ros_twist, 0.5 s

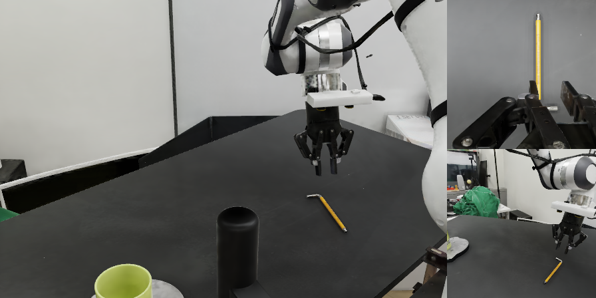R 471 -335 89, -32 19 -93, 51 86 -1, 32. Camera -108 513 625, 66 -61 -43, -68 -74 0

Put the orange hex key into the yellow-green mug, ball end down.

twist: {linear: {x: 0.000, y: 0.000, z: -0.006}, angular: {x: 0.00, y: 0.00, z: 0.00}}
gripper: {position: 0.032}
